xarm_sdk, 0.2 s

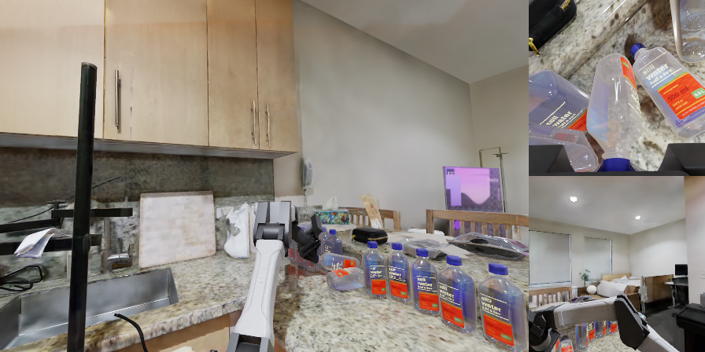R 470 368 84, 77 -20 -61, -54 -72 -44, 26. Camera -128 -317 376, 48 87 6, 88 -48 -3
arm.set_servo_cartesian([470.3, 367.6, 83.8, -144.4, -41.3, -61.9])
arm.set_gripper_position(302)

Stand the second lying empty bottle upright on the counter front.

arm.set_servo_cartesian([444.1, 357.4, 155.9, -141.8, -28.6, -64.3])
arm.set_gripper_position(0)
